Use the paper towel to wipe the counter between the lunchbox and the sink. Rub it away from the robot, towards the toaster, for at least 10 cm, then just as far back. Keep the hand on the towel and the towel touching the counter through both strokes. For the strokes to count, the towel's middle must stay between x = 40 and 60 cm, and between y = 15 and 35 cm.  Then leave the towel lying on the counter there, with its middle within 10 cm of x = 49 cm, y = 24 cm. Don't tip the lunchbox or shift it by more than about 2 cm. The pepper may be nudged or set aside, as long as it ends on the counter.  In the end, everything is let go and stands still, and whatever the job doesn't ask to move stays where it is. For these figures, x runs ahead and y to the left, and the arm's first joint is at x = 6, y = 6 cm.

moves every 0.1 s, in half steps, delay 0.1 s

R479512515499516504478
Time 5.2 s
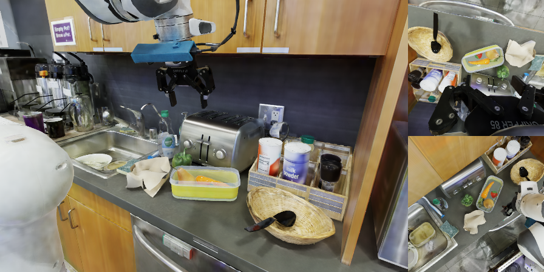C519 R492534403515596523408504539086e417459288

R459522533498532506478
R441534548496546509480
R431540555496552511490
R434544558498556512500
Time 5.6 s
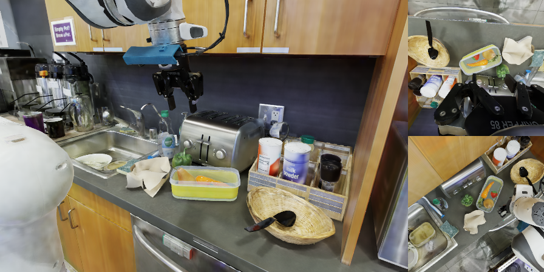C519 R485537406515597520414502552064e416458290

R439542558498558512500
R443542557498558512500
R445542558498558512500
R445544558498558512500
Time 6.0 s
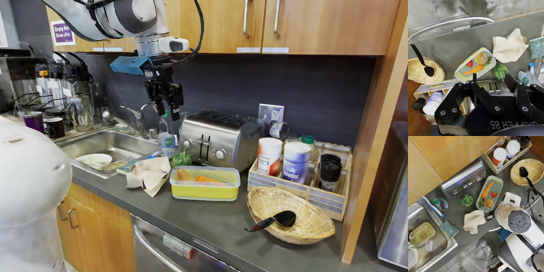C519 R475544414514598514432499573063e416456298

R445546560498560512500
R445550560498560512500
R447554559498558512500
R448558557497558514500
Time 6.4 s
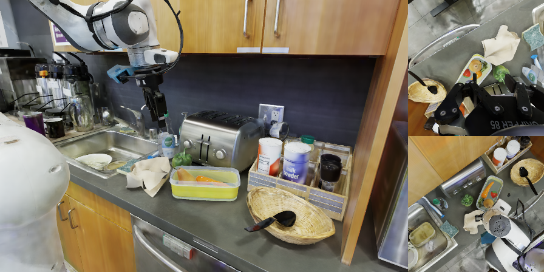C519 R466552421513599509455498589063e417454307

R450562556497558514500
R454566553497558514500
R454572551497560514500
R468552539498544512500
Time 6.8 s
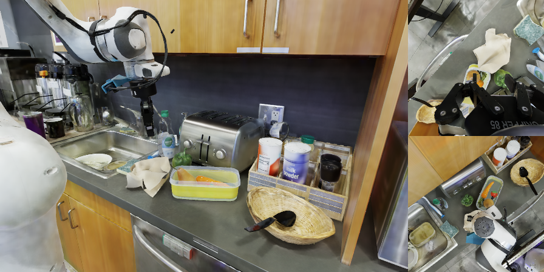C519 R458561427509599504482498598063e421452317

R474550533498540510500
R480546529500538511500
R482546525499536508500
R486534520500526506500
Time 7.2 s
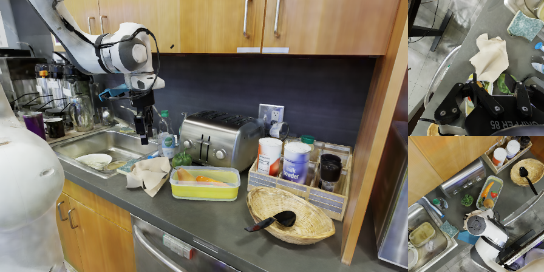C519 R454569431505600502501498600063e425452325

R489530517500524506500
R494526515500522504500
R498524512500520504500
R496522511499518504500
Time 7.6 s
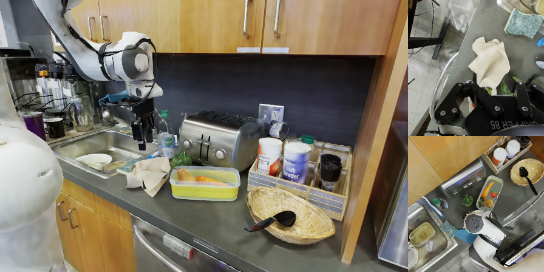C519 R452575432503600501512499599063e428452329

R496520509499516504500
R496518509499516504500
R498518510499516502500
R498518510499514502500
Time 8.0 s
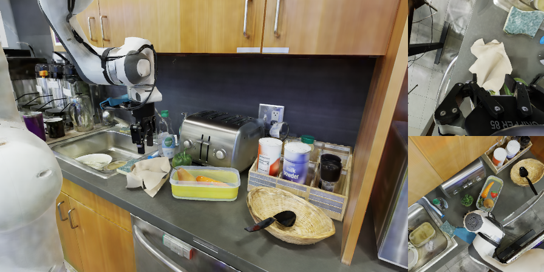C519 R452578433501600500519500598063e430452331

R499512508500510500500
R501506509500508500500
R502500507
R504498506
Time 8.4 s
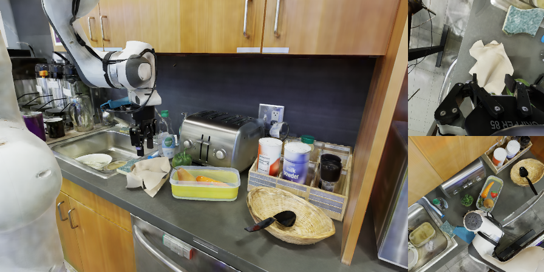C519 R451580433499600500523501597063e431453333

R502498505
R502498505
R502498505
R503500503
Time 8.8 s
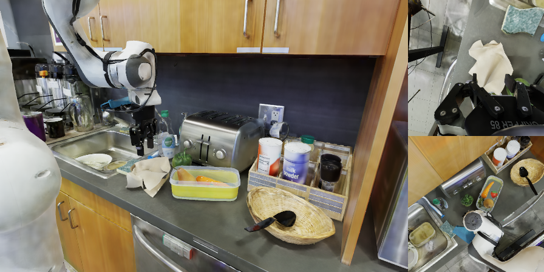C519 R451580433500600500525500597063e431453333

hold
hold
hold
hold
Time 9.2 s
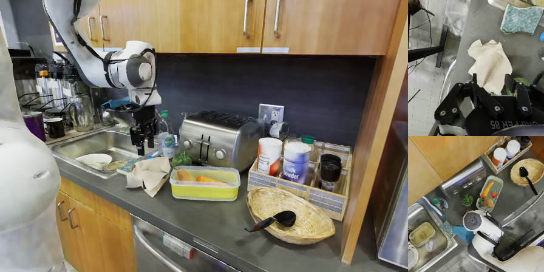C519 R452580434500600500525500597063e432453334

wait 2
R502528501
R504558501500498500500
R504572500
R503592497
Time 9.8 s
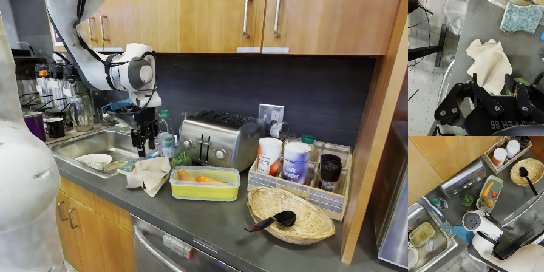C519 R452583434501600500525500597063e434453336

R502600494
R500584494
R498578493
R500574494
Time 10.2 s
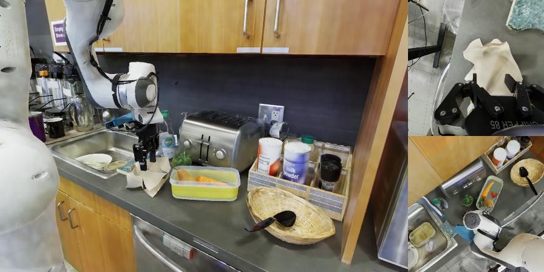C519 R452596435500600500524500597063e441456344

R503562493
R501552492
R499538491
R498528493
